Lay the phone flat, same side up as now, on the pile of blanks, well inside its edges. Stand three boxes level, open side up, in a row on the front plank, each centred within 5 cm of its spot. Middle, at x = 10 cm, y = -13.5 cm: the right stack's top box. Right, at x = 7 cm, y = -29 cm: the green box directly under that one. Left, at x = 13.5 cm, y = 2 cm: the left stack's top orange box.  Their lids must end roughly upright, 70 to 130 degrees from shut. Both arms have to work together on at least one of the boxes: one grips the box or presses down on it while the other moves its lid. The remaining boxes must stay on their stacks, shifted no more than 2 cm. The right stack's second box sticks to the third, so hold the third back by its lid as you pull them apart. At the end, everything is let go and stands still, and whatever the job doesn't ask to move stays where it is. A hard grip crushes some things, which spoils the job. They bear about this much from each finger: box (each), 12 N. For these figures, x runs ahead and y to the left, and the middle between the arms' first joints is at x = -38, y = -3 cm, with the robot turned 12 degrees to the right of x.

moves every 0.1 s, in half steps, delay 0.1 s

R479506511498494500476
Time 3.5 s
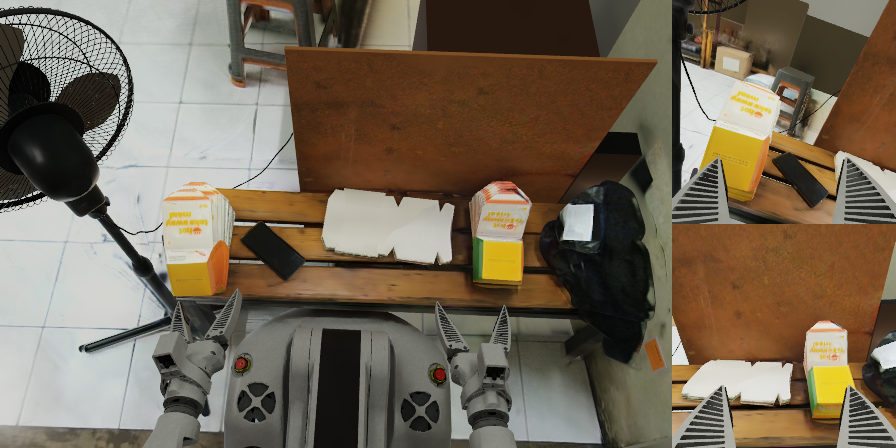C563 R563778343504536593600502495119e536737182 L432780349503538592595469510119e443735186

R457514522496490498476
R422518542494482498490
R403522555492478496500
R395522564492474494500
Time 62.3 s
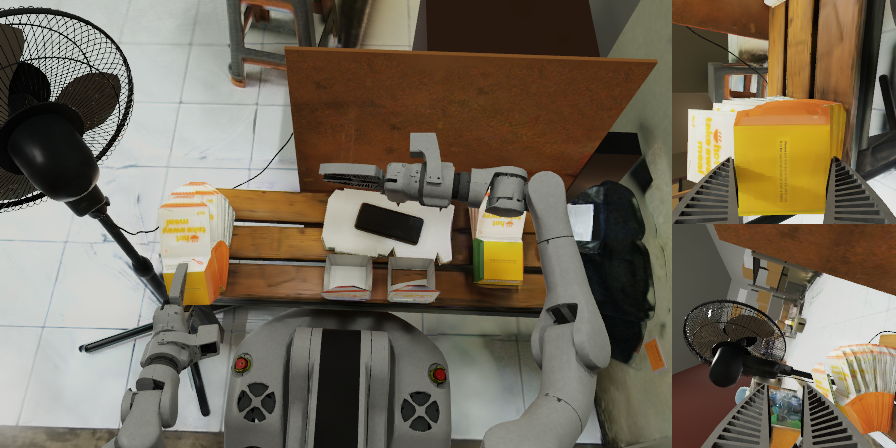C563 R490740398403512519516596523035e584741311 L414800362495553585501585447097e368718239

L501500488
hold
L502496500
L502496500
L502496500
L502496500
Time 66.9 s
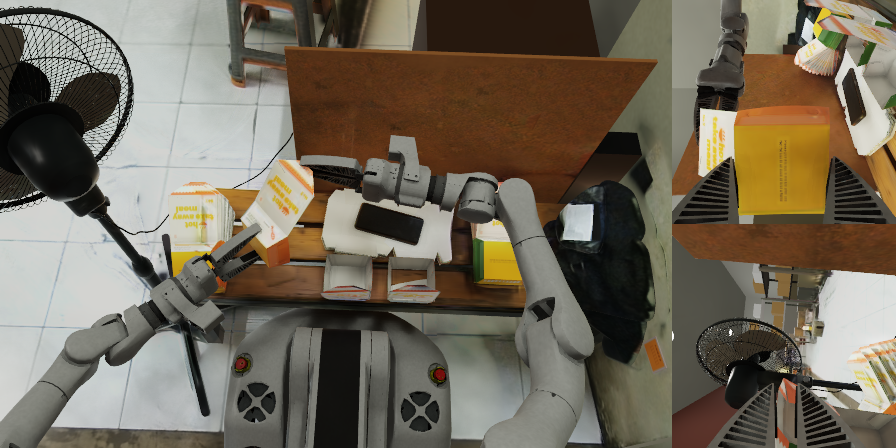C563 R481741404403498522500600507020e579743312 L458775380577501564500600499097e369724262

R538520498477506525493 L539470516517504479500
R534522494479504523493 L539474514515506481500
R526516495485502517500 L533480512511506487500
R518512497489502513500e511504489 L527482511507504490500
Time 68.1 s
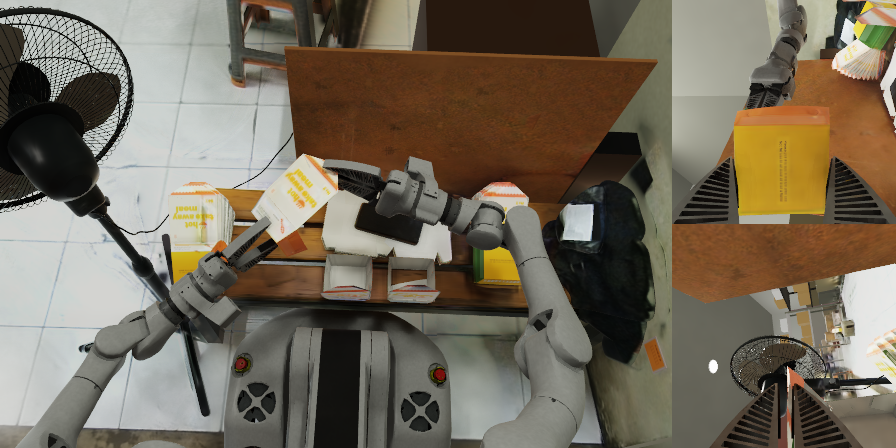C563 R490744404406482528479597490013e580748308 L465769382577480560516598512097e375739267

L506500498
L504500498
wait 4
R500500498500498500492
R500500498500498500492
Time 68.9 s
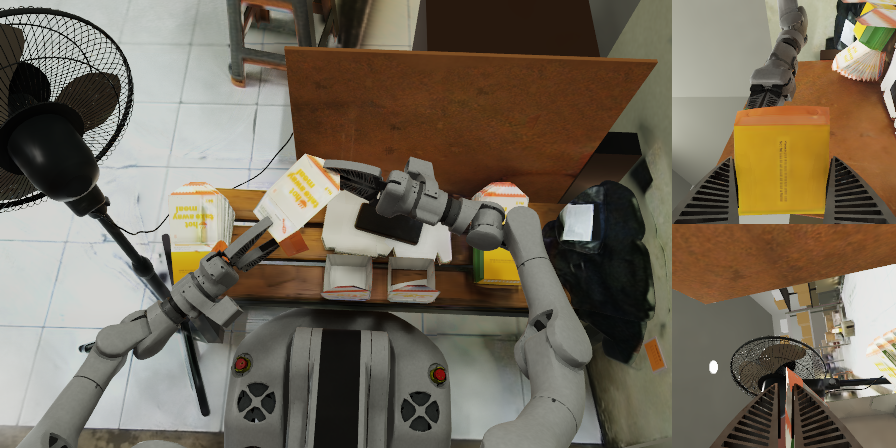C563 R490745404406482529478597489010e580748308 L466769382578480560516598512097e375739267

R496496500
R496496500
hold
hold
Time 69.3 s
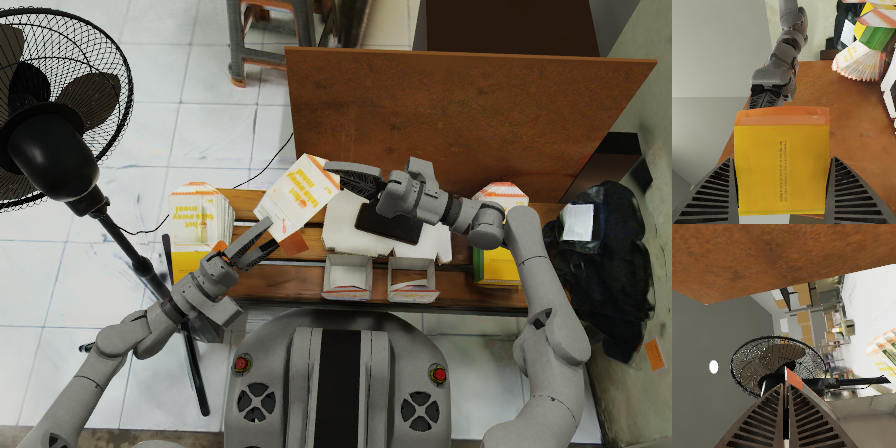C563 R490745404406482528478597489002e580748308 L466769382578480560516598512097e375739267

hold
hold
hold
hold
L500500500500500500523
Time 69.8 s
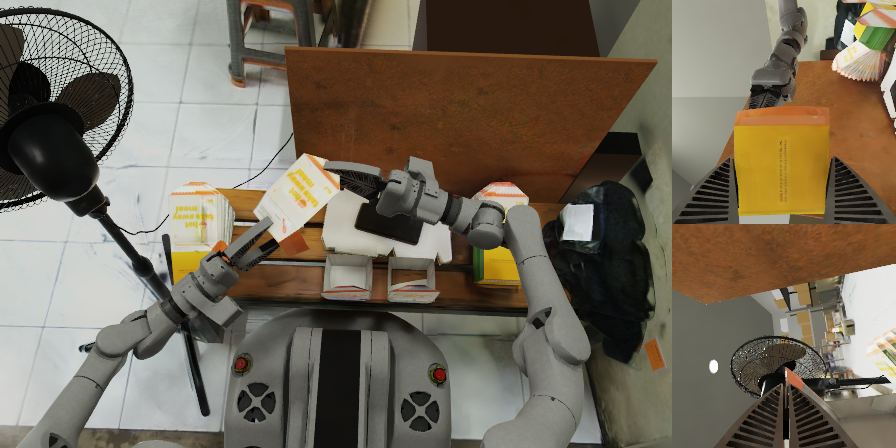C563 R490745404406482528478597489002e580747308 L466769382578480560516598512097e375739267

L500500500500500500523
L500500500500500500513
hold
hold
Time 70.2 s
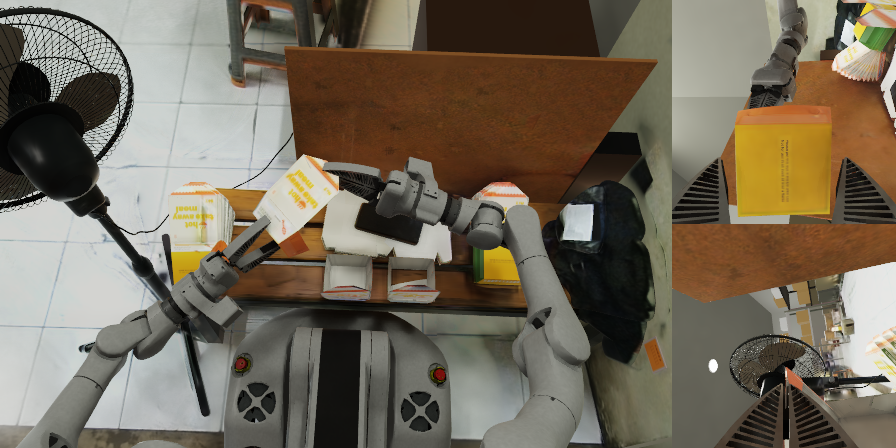C563 R490745404406482528479597489002e580747308 L466769382578480560516598512118e375739267

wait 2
L481506487
L465510474
L433520454496496502500
Re516494495 L414526439492490502500
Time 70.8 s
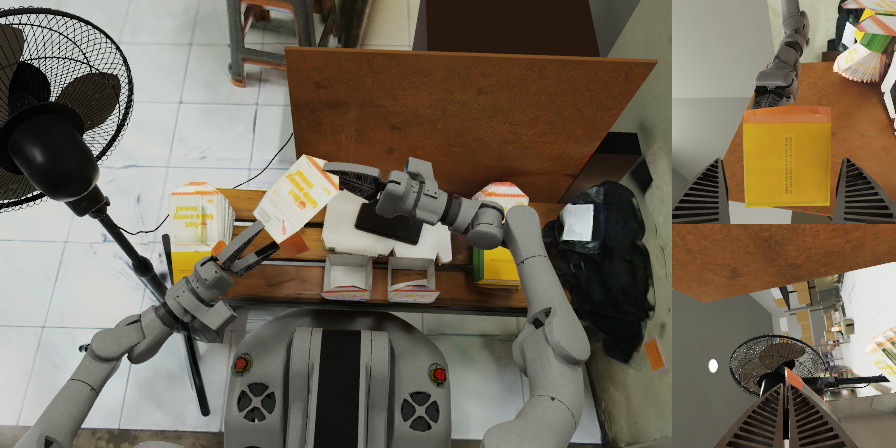C563 R490745404406482528479597489002e580747309 L462769379577479560517598513118e373736264

R493508488510496493500e505486510 L410526427476474505500
R487510481521490489500 L418522428466466506500
R485506483514492495500 L442530433468472504500e489436374
R476512473522486493500 L434534424462466504500e504438348
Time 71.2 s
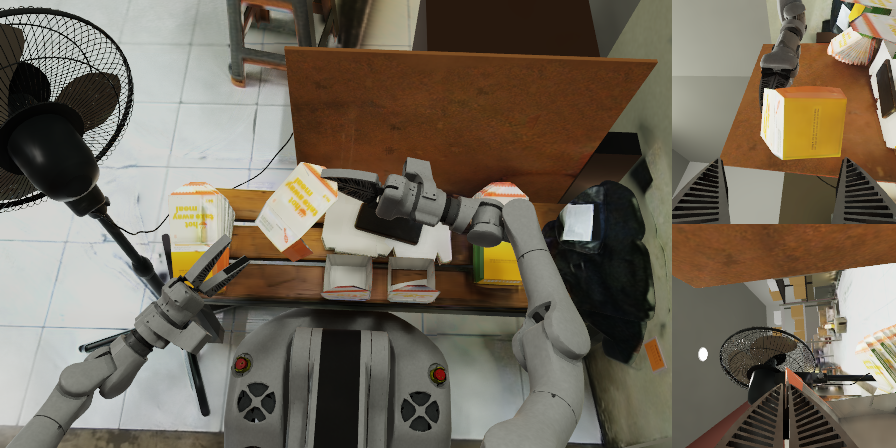C563 R489748402404485523484599496002e579745311 L446769369568487572513599506118e369723248

R465536452537476482500e488464533 L417526420460458502500
R455534444545472477500e490458535 L432524432468466502500
R459520450551472477500 L447520453478474501500
R457528446549472479500 L469508480488486501500
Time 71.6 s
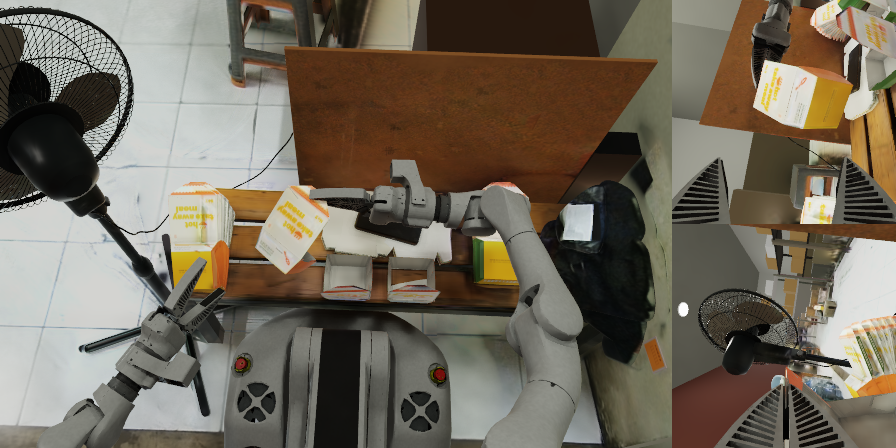C563 R482756392400495505496598519002e577740316 L434772357551506586511599487118e371712223

R457532444547472479500 L484502493496494500500
R457536442545470479500 L490500501
R457538440545470477500 L492500502
R457538440545472477500 L494500502
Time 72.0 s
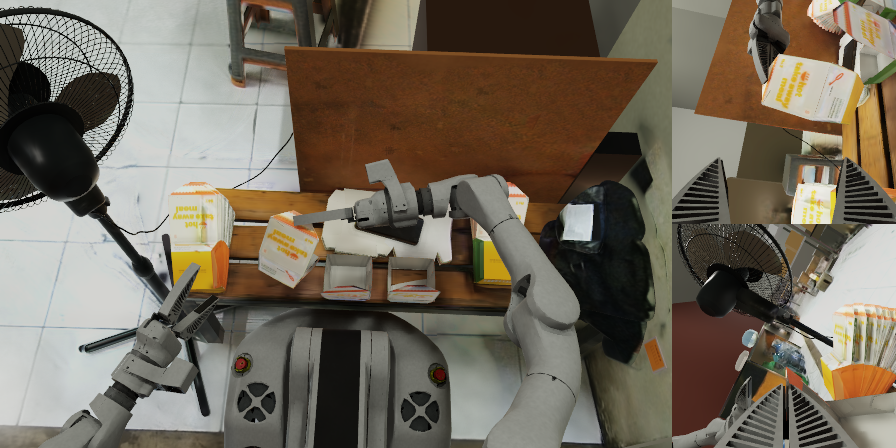C563 R474764382402513487505586551002e576736318 L432773355548509587511598484118e373709218

R461542440545472477500 L494500502
R463546440545472475500 L494500502
R461546440545470475500
R463552440543470478500
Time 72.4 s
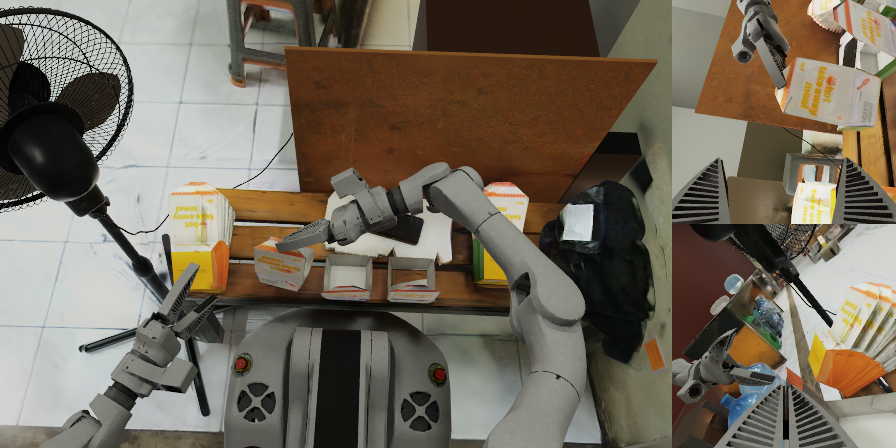C563 R465773371410536477506564577002e578733319 L431773355547509588511598484118e373709218

R463556442543472480500
R476570459525482487500
R491582476508492494500
R501576484
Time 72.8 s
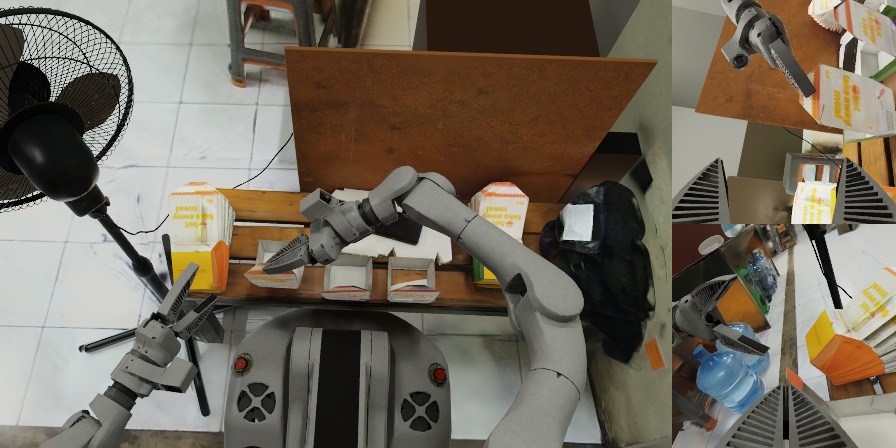C563 R459784364418552475500543590002e577733320 L431772355547509588511598484118e373709218

R501558484e489532487
R501534486e493522490
R501520480
R503512484
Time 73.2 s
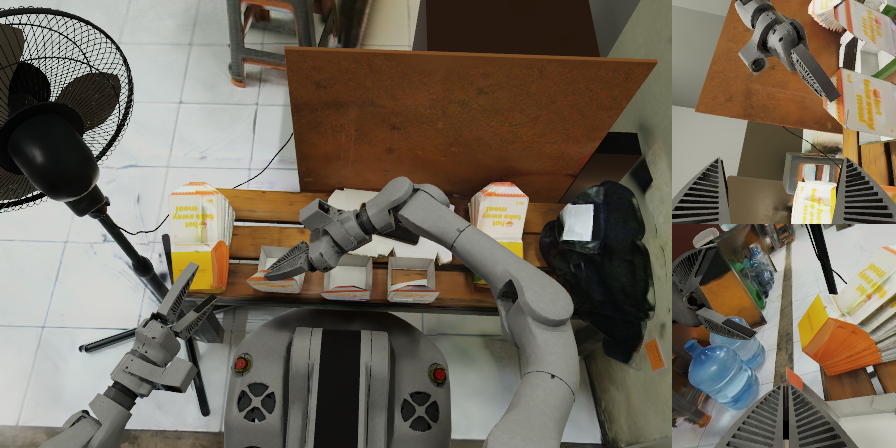C563 R459792364419553476500543591002e575737318 L431773355547509588511598484118e373709218

R503510486
R503510486
R503510486
R503510488
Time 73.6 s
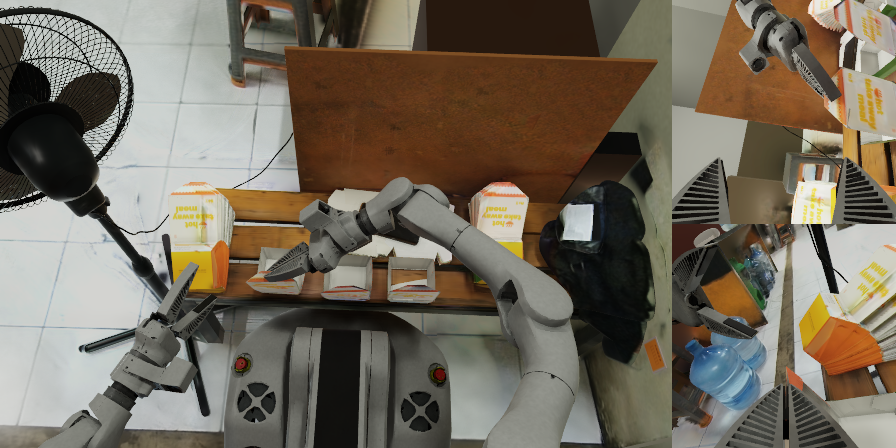C563 R459793363419553475500543590002e575737318 L431773355547509588511598484118e373709218

R502506494
R502502496
hold
hold
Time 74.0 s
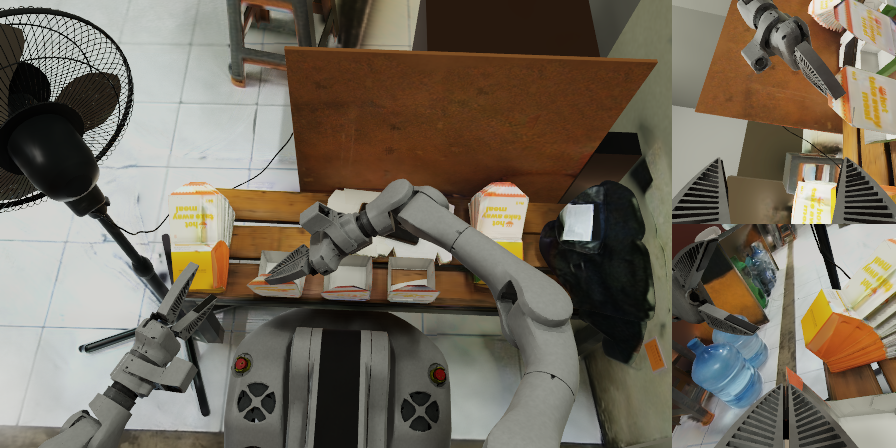C563 R459794362419553474500544590002e575737318 L431773355547509588511598484118e373709218

hold
R500500498500500500526
R500500500500500502526
R500500500500500500514
hold
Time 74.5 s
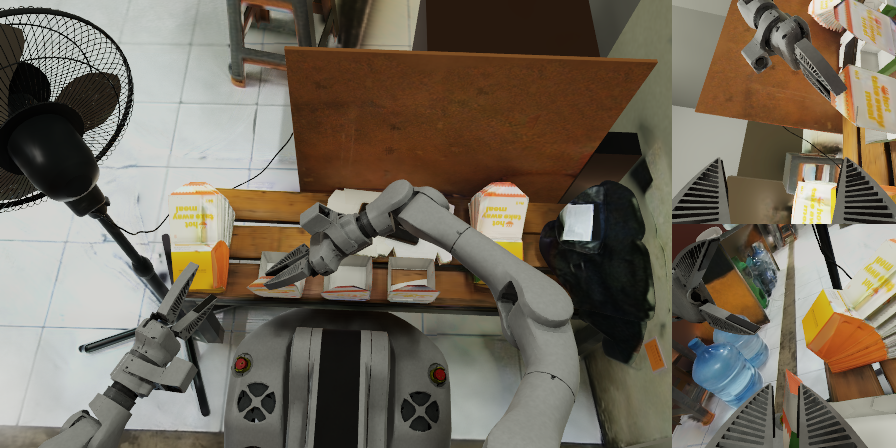C563 R459794362419552474499544590026e576737318 L431773355547509588511598484118e373709218

hold
hold
hold
R516488507
R535476514
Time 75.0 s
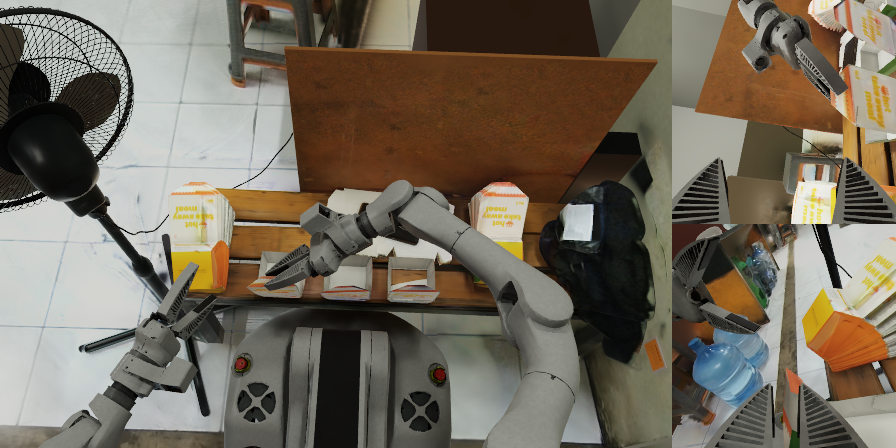C563 R460794362419553474499544590026e576737318 L431773355547509588511598484118e373709218

R559454515
R573438514
R575424508502500502513
R572418500502500502513
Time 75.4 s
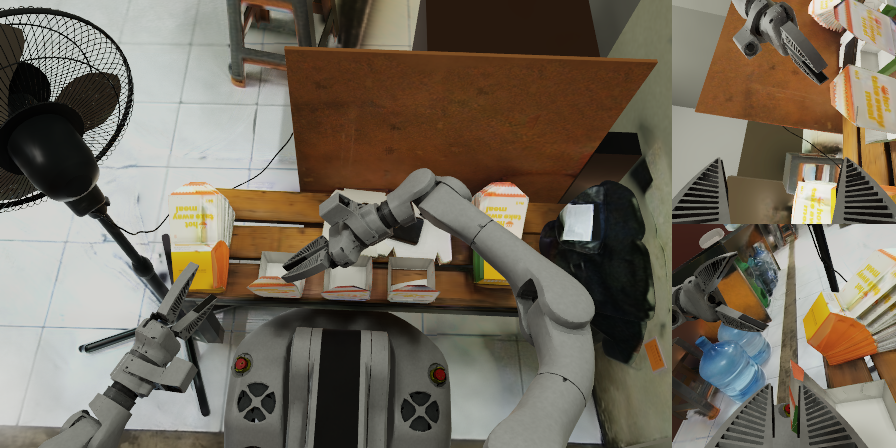C563 R471785364419553473499544590029e583732317 L431773355547509588511598484118e373709218

R556436497500502500507
R540454500
R520476499
R506488502
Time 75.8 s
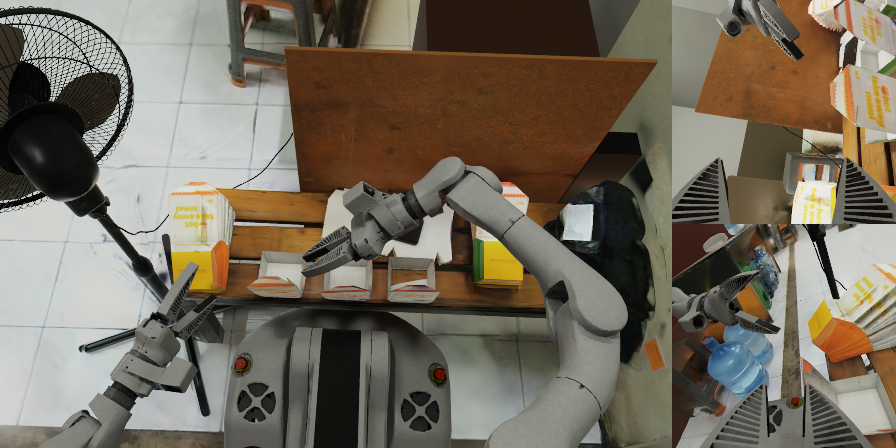C563 R481774363419553474500544590038e591727315 L431773355547509588511598484118e373709218

R500492500
R500492500
R500494500
R500494500
R500496500
hold
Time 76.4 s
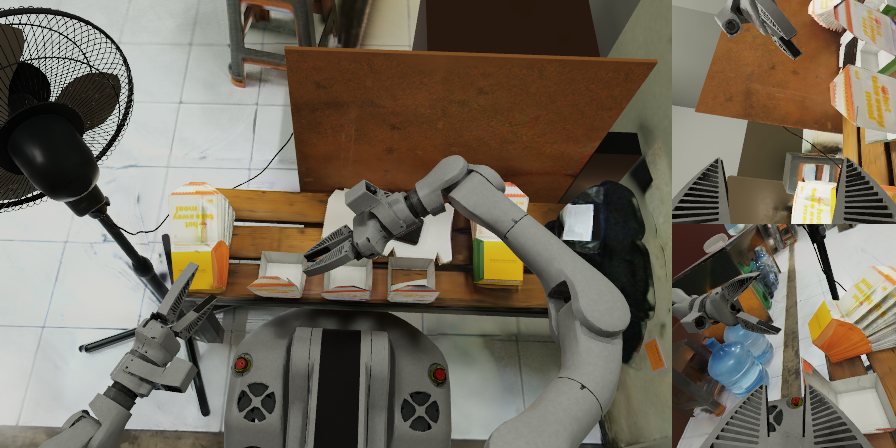C563 R481774363419553474500544590038e592727315 L431773355547509588511598484118e373709218

hold
hold
hold
hold
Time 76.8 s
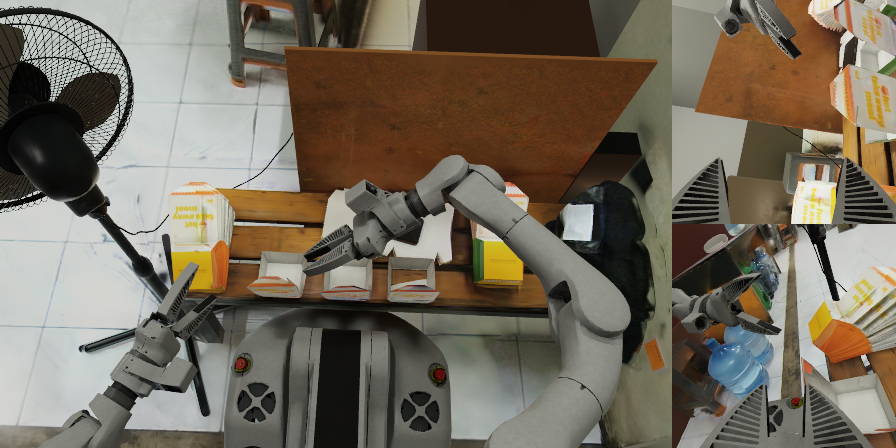C563 R481773363419553474500544590038e592726315 L431773355547509588511598484118e373709218

hold
hold
hold
hold
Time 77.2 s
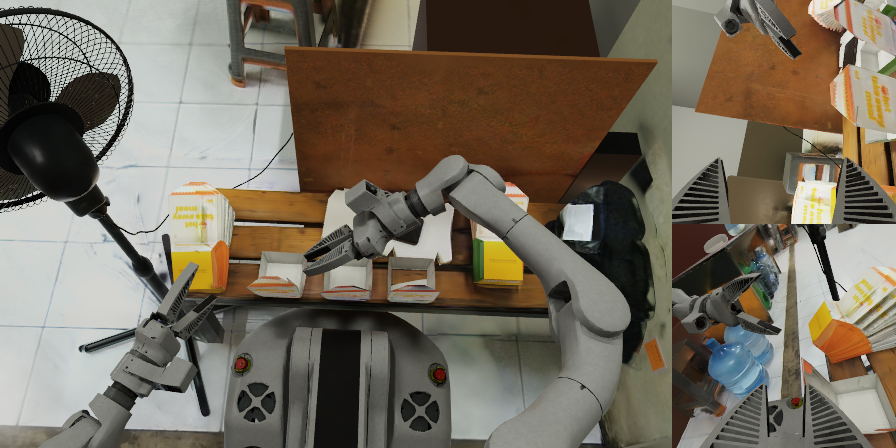C563 R481773363419553474500544590038e592726315 L431773355547509588511598484118e373709218

hold
hold
hold
hold
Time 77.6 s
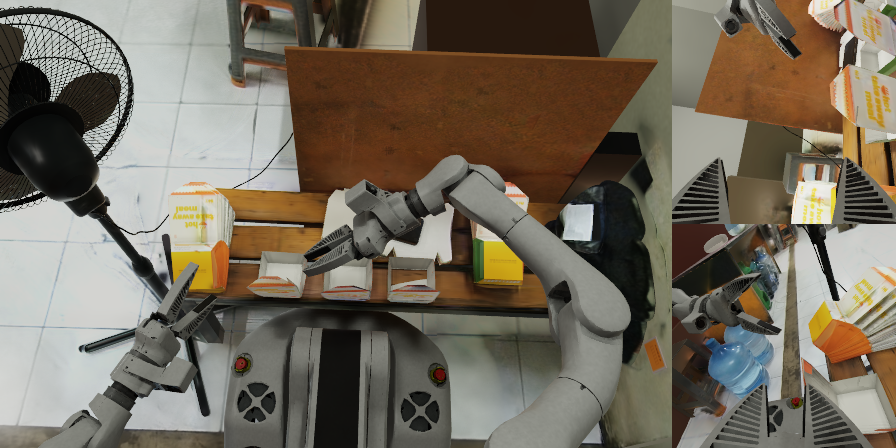C563 R481773363419552474500544590038e592726315 L431773355547509588511598484118e373709218

done
